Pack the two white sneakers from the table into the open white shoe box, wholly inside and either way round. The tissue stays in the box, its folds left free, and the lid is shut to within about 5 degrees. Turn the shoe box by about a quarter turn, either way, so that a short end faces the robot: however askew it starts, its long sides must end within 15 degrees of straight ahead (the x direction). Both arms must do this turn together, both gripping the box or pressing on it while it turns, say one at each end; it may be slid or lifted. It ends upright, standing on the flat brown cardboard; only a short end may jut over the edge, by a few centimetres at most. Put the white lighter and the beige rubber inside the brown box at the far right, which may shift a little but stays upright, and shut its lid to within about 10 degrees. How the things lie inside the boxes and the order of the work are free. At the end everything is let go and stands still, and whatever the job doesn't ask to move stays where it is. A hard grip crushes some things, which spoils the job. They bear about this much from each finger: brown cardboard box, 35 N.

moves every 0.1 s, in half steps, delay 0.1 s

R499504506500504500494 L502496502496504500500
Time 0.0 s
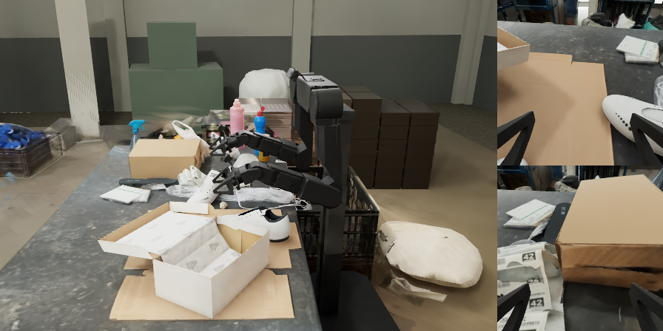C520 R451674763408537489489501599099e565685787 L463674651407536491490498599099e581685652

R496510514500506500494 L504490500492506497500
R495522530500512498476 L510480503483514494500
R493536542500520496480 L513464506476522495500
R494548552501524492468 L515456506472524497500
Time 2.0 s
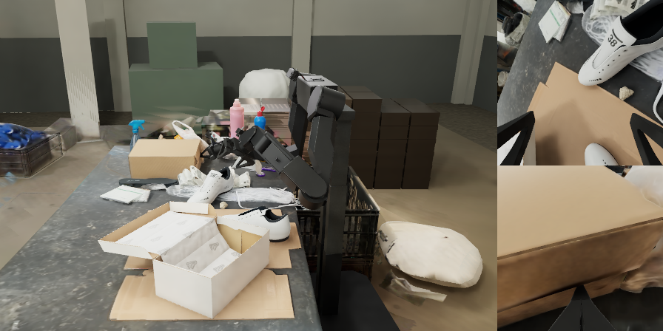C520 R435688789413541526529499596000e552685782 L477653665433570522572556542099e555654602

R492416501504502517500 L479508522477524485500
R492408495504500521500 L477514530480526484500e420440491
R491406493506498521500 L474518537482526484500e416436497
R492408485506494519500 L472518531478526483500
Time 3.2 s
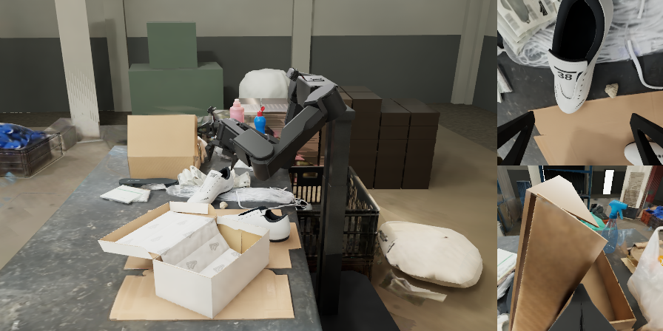C520 R433650775402518511511500599000e543683785 L468665685477596514591526467099e510624611

R496448441502478504500 L464512532475528485500
R499456437502482502514 L468518539480524484500
R503462436500484500505 L473524541480522484500
R529482457500490498508 L477514528485514490500e454442567
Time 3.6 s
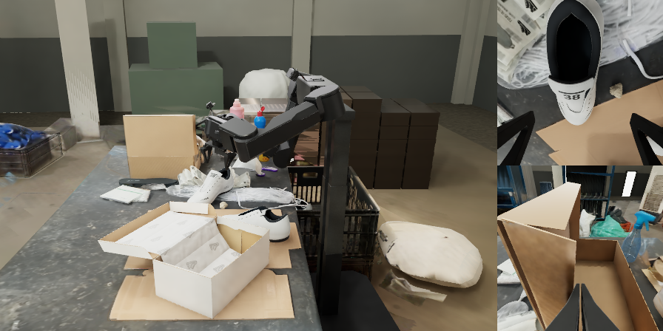C520 R432644764402519497497499600004e539682785 L465668692491600503583509445099e497611623

R545494477498496498500 L474500517490506497500e469438547
R548502487498498498505 L480492502490504501500
R541512490498500498509 L489498507
R535506492498500498509 L501502510
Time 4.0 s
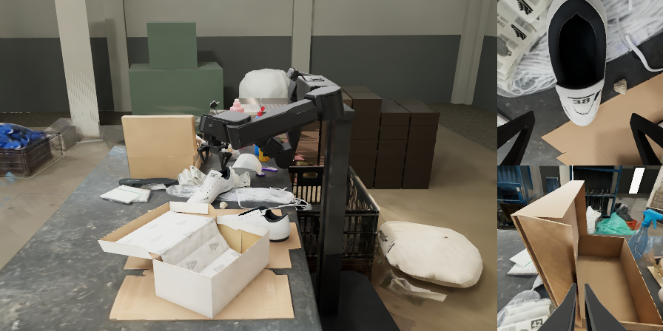C520 R439643760403521494494499600010e541683784 L461669694495600497580503440099e492603631

R533506490498498498505 L499500508e493470511
R527502493 L499500508e493466511
R523504492498500498500 L490490501495502506500
R519504494 L499492512
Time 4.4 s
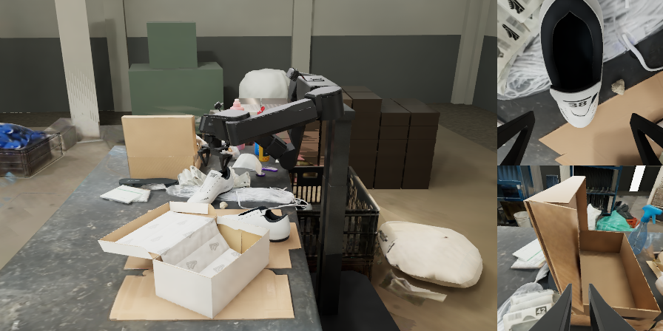C520 R444644759403523494494499600016e546684784 L461670694496600496580501440099e491601633

R517502492 L501500510
R519506494 L502502504
R519506494
R515502494 Le498484504
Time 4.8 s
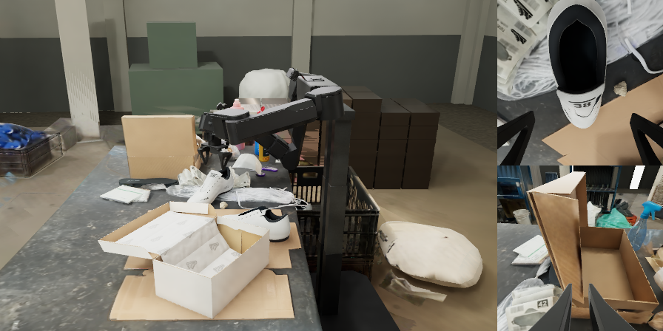C520 R447645759403525494494499600016e548684784 L461670695496600497580502440099e491600633

R509498495 Le498484502
R507498495 L498496498
R505498494
R505500494 L504500502
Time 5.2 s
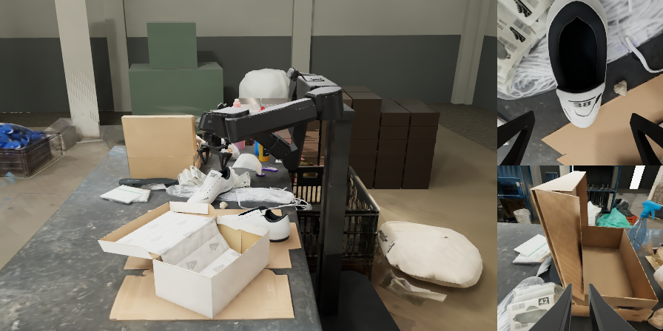C520 R448645759403524494494499600016e549685784 L461670695495600497580502440099e490598634

R505500494
R504500496
hold
hold
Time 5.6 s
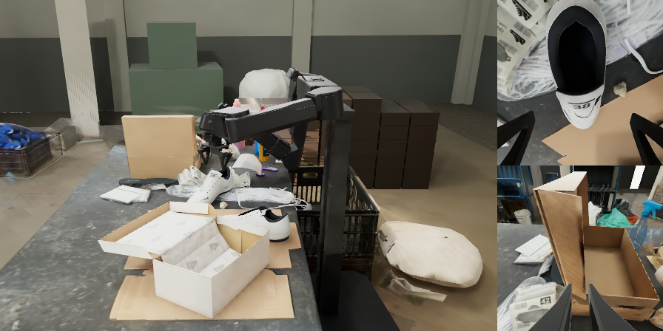C520 R448645758403524494494500600016e550685783 L462670695496600497580502439099e490599634

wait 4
L496514500
L492530499
L496546504
L498558504502496496500
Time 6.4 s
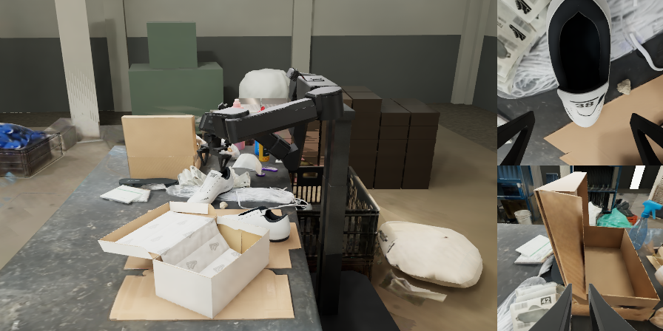C520 R448645758403524494494500600016e550685783 L460672695493600496579503439099e490600634

L498558502502496496500
L498554502502496496500
L498550502502496496500
L500548504502496496500e501528512
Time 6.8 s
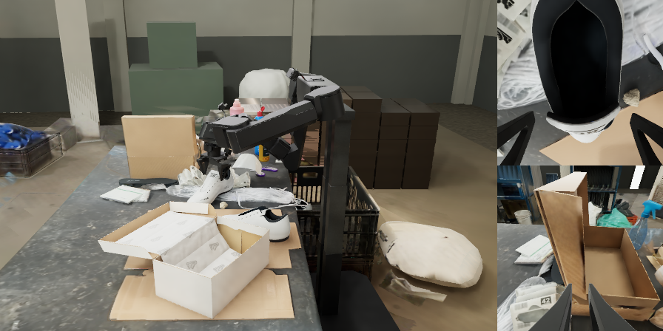C520 R448645758403524494494500600016e550685783 L460683695493600497579503439099e491609635

L500536502500496496500e499514510
L498526496
L498514498500498498460
L502512498500496496460
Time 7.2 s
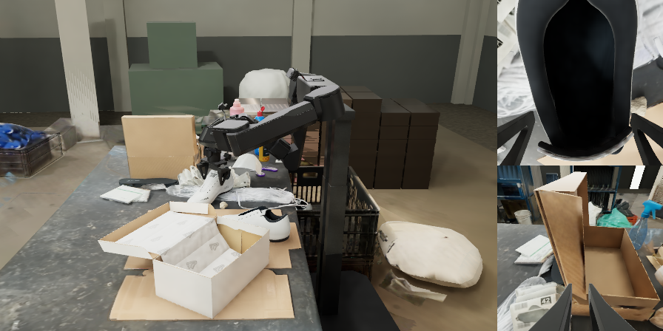C520 R448645758403524494494500600016e550685783 L459687695494600497579503439092e491611636

L500510498500496498460
L500508498500496498460
L502508498500498496460e498492504
L500508498500498498460e495490506
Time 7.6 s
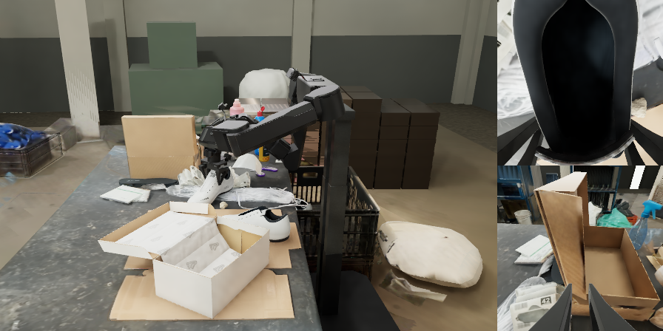C520 R448645758403524494494500600016e550685783 L460688695494600497579503439074e491612636

L501500492498498498460
L504492486
L505472474
L508454463
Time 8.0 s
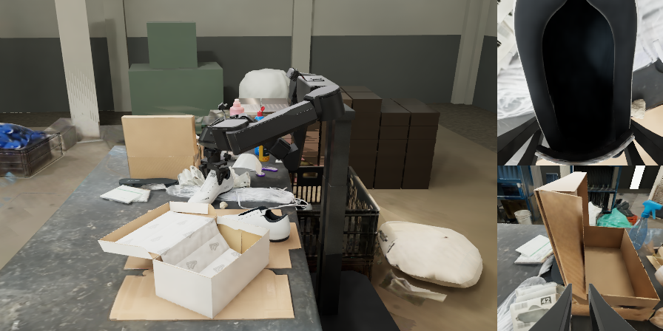C520 R448645758403524494494500600016e550685783 L460687695496600498580502440074e491609636

R501506492500496496506 L504436448
R504512486501494494506 L500430446
R508526469503486490510 L504430450
R511540453506478487507 L507434455
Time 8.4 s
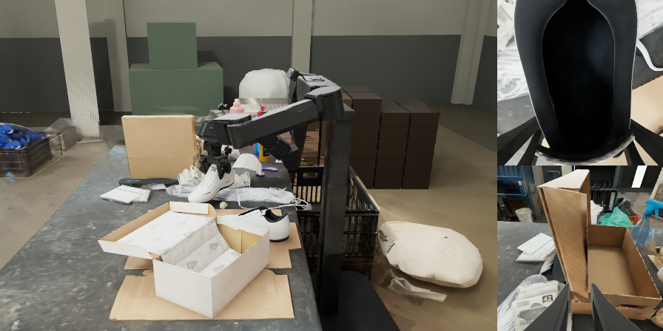C520 R449646756404526491491499600022e550685783 L462677688497600497580501441074e493601629

R514548447508476483511 L507434453
R512552449508478483508 L506432450e522430464
R509556451508476483512 L508432451498498502490e526428465
R509564451508476479508 L508430451
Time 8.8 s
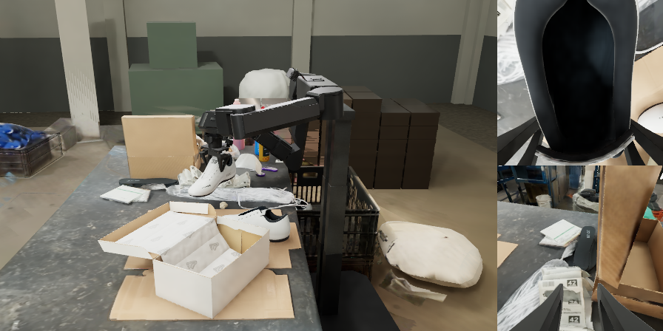C520 R452653744409534476474499597035e551685783 L463666680497600497580501440074e496591622

R509562455510478479512 L508440449
R509560451510476481508 L510446445500498504490
R508556451512476483510 L513452439497496506490
R507554453512476481507 L515456435497498506490
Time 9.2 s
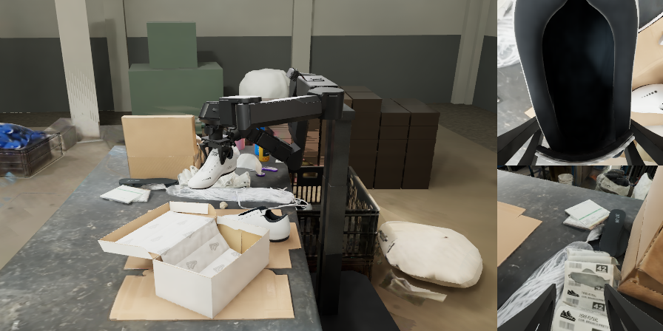C520 R456663732419546463458499591049e550685784 L465655671495600496581501441074e502582616

R506546450512474483508 L518462432497498508490
R502536450514472485505 L518468430499496510490e554470448
R502532448518472486505 L518468430497496510490e556470450
R504530446519472488500 L520464430497498510490
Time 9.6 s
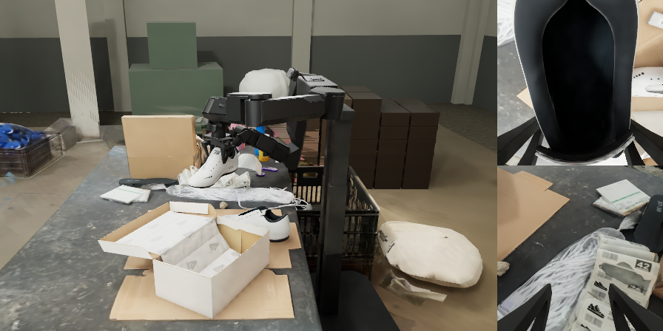C520 R460671720434558452441499580057e545684784 L467650658491599493581503442074e510578607

R505526440519468488500 L520472432499498508490
R505524440522468486500 L518470432499496510490
R503518438521468488500 L517468436499496510490e561484458
R505516434519468488500 L517464436499498512490e563482461
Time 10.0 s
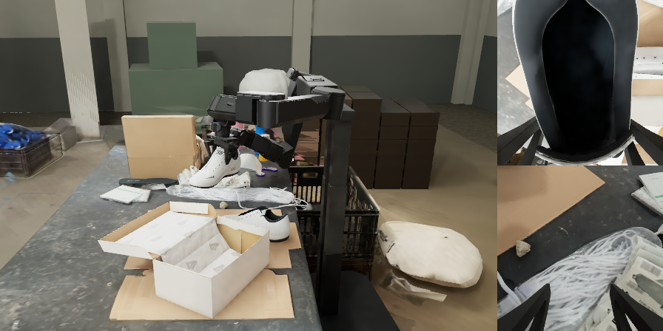C520 R464675708451570448424495564059e535681782 L471646645486598489582505442074e520577599

R508516428520468486500e420468481 L518464432497498512490
R508516430519468488500e415462483 L520470432499496510490
R503518438521468490500 L519470436501496510490
R505522440522470486500 L519472438501496510490
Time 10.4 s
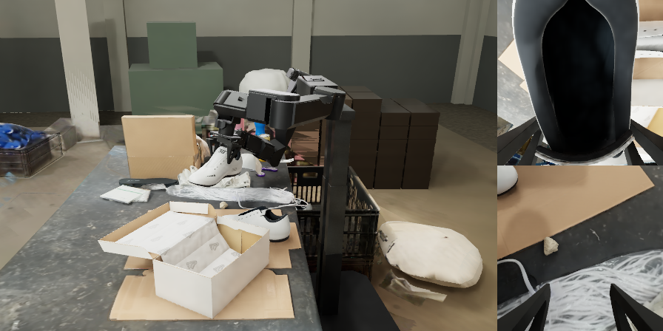C520 R468678693470580448410495543059e520676777 L473640631479597485581509442073e531576592

R505520436522470486500e415448468 L521478438501496508490e566494471
R503518440523470490500e409436472 L521476438499496508490e567476477
R492524465531472495500 L523468438497498508490
R495530471529474491500 L519474436497498508490
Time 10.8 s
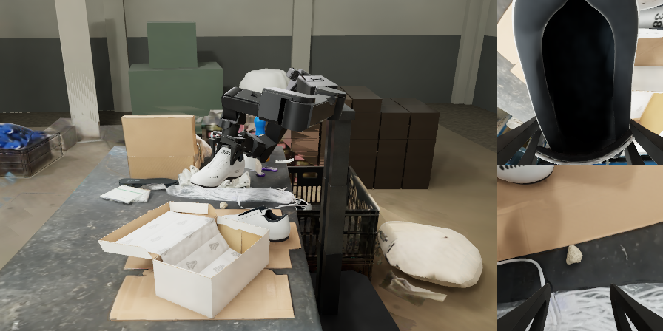C520 R472681681488589455402497521059e506667771 L476636618475595483582511444073e542575586

R495528471529474495500e431434468 L525486438
R490524481530476497500e427424472 L525490438500498502490
R476526499534478502500 L524496444
R482530500532480500500 L521500440500500498490e547466497
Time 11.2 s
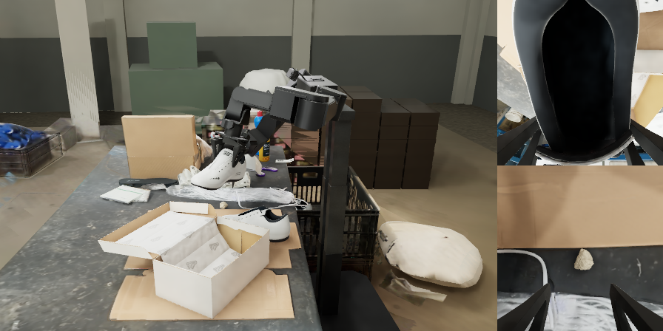C520 R474686675498596471400498500059e495656764 L478634604473594480583512445073e551574584

R489530495516484498500e458442481 L519506436500496496490e538470500
R482526500500490500500e465452504 L516508427501494494490
R476522513494498501500 L516518427505492491490
R475524529494504499500 L515520421503490490490
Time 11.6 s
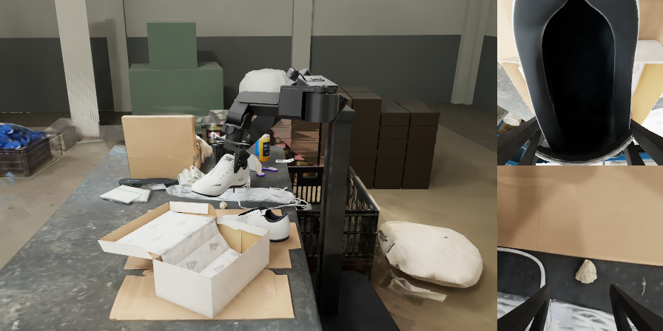C520 R475690671503597475401500487059e488647760 L481636594477595481582509443073e556569584

R475516527498506498500e483478528 L511522421501492490490e511516493
R481512522502506498500e478468520 L511522421501492490490e509522491
R477504522506502503500 L512530429507490491490
R472496517504504504500 L514528425503492488490
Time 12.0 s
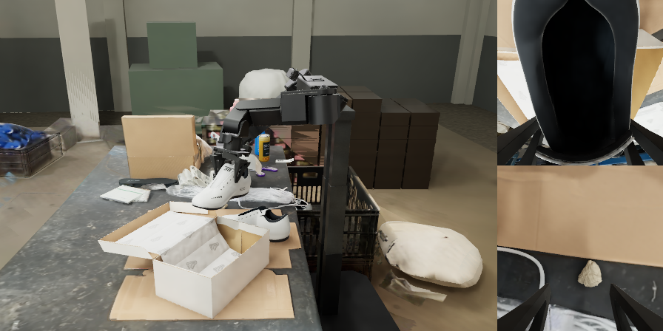C520 R475693672505596472401502487059e487645763 L482640580484597481583503445073e557570583

R476498515 L513524419503490490490
R478498518e481468512 L513522419501490490490e494522495
R480498514e477462511 L513524419501492488490e492528495
R482498514504500504500 L512530429505492489490
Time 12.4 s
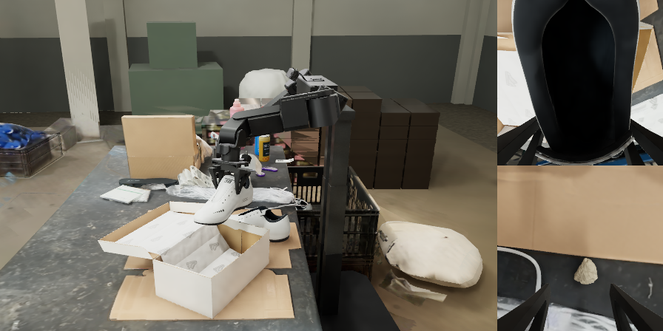C520 R473692673504596472401501489059e485642764 L483645567493598481584496446073e555572583

L515522423501490490490
R504504498 L510514429501490492490
R504504498e488478499 L504510448499494494490e486522498
R504502498e486472498 L502508460499496494490e488526497
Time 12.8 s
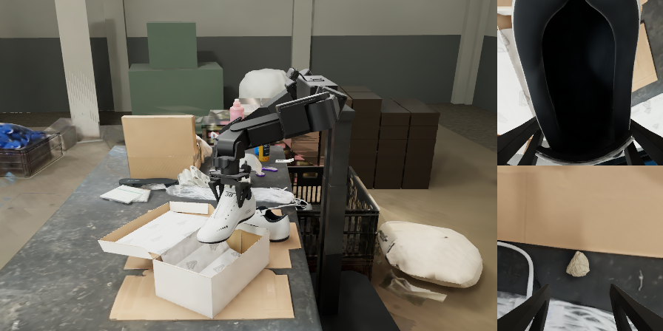C520 R472692674504596472401501489059e483639764 L485650554500598482585490449073e552575583

R493498505 L501510474504496498490
R492494503 L506504468502494498490
L499498472500496498490
L496498479
